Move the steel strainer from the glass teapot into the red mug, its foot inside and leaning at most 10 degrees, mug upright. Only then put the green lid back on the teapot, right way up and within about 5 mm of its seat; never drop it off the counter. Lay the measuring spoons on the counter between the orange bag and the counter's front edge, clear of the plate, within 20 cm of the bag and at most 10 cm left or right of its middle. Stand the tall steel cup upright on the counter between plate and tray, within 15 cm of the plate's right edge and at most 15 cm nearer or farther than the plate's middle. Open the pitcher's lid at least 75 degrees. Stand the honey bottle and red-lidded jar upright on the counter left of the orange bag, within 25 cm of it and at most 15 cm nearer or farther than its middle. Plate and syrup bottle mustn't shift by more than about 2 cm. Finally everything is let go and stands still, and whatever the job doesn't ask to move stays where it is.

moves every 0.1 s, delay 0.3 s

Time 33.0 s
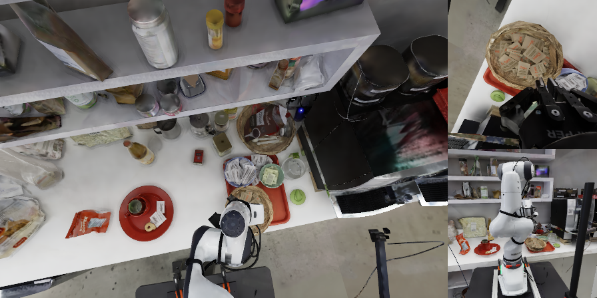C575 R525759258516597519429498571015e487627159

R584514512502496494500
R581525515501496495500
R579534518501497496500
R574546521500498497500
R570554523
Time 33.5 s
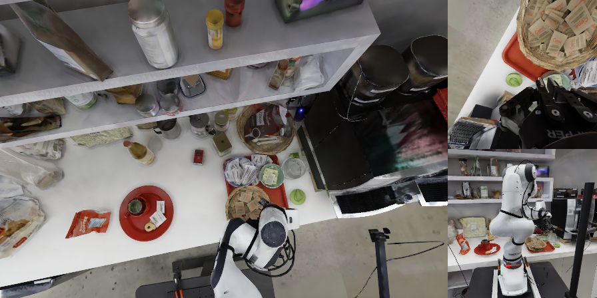C575 R557760257520595525426498568015e493631167

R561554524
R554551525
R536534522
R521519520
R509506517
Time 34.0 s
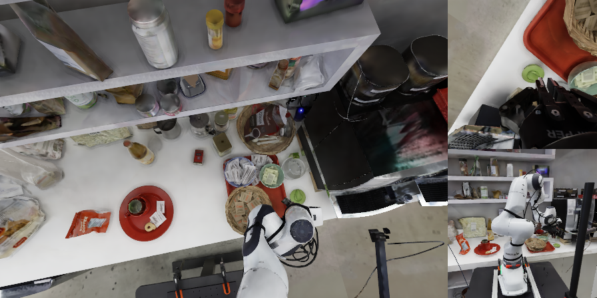C575 R582776259522594525425500567015e506643181

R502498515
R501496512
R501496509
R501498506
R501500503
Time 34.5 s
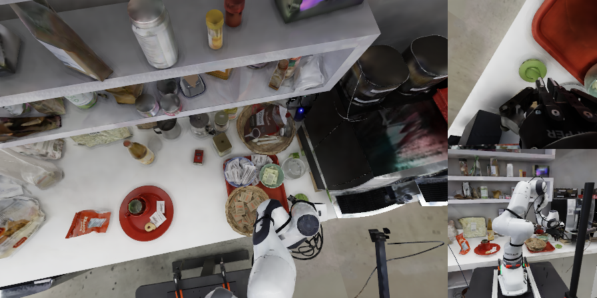C575 R589783263523594525425500566015e513651186

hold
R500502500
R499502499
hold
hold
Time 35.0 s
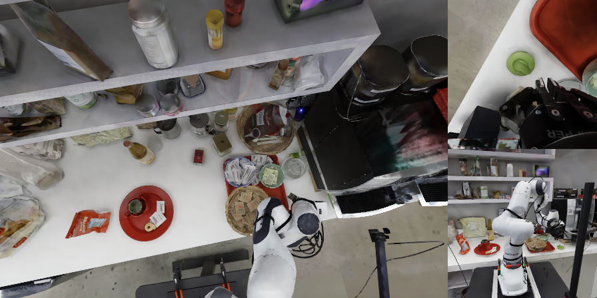C575 R590782265523594526425500566015e513651186

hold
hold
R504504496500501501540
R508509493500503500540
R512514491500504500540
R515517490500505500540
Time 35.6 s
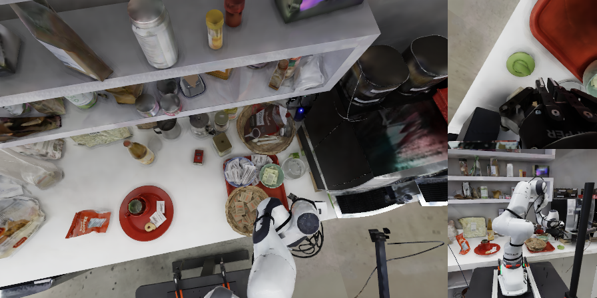C575 R589783264523594526425500566016e513651187

R516518491500505499540
R517518492501506499540
R517518493501506499537
R517518493502506498529
R517518495502506498520
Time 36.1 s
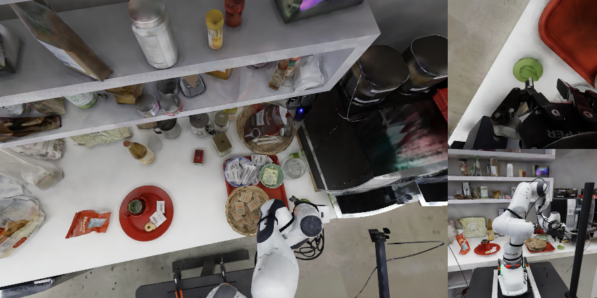C575 R593787260522595523428500569056e515654187

R515519496502506498512
R513520499501505498500
R512521501501504498500
R510522504502503498500
R509523506502503498500
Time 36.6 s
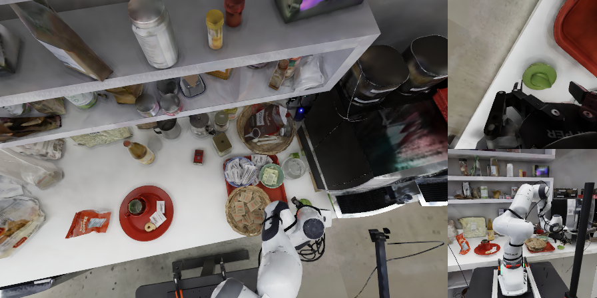C575 R598794257523595522432500573088e519658189

R507516505502503498500
R506509505502503498500
R505503505502503498500
R504499504502502498500
R503498503502502498500
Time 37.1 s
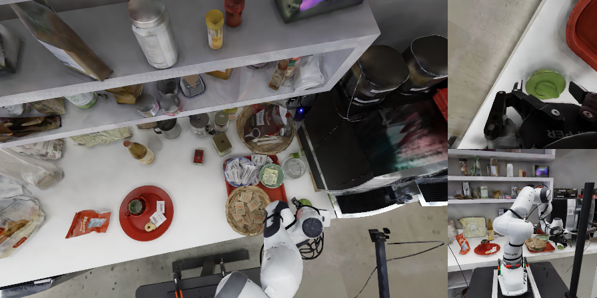C575 R600802256524595521433500574088e522664191

R503499502502502499500
R502500501
hold
hold
hold
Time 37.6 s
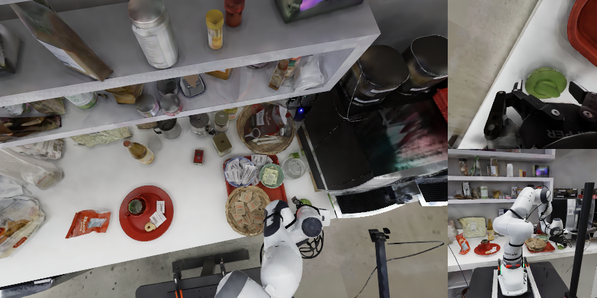C575 R601802258525594522433500575088e522665192

hold
hold
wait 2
R500499500500500499460
R500499500500500499460
R500499499499500500460
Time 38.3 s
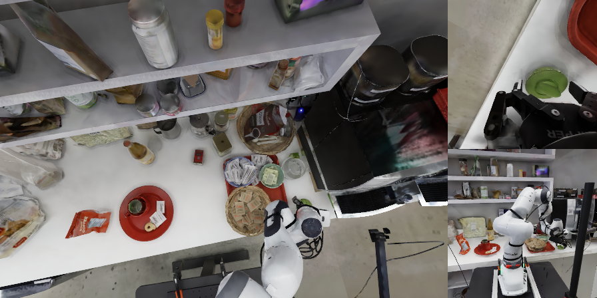C575 R601802258525594523434499576088e523665192

R499500499499500500460
R499500499499500500460
R499500498499500500460
R499485498
R499470498
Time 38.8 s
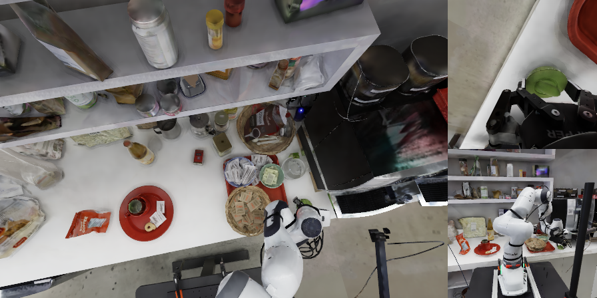C575 R601802258526594523434500575076e523665192

R497453503
R493440508
R486434522
R480434534
R476438545
R476443553
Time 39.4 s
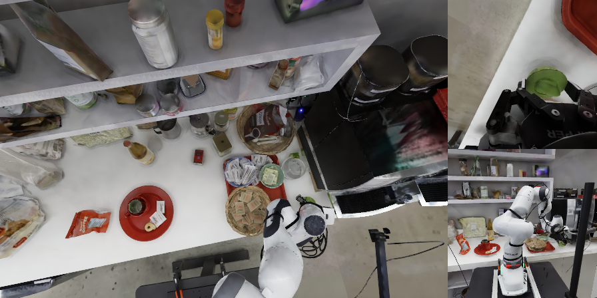C575 R603792261528593523434501575076e519661191

R479456556499498501490
R483468556499496501490
R487483553499494501490
R491494551499493500490
R493504550499492500490
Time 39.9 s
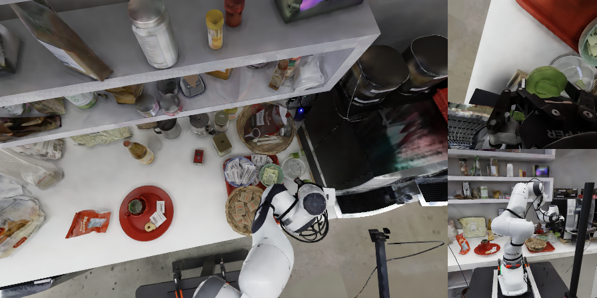C575 R594771280526594524433500574076e509655192

R492510551499492500490
R494518541499493500490
R497525530499495501490
R501526519499497501490
R503523512
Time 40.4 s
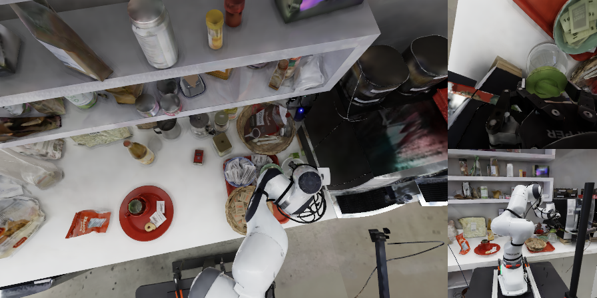C575 R589769297524594526427500568076e508660196

R503518509
R503513508
R502506508
R501502507
R500502506
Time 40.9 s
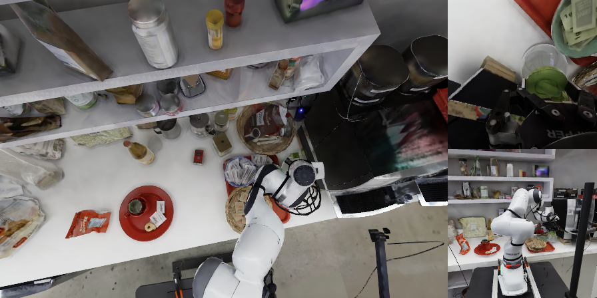C575 R588778301524594524425502566076e509668201

R499502506
R499502506
R499502506
R499502505
R499502504
R499502503
R499502502
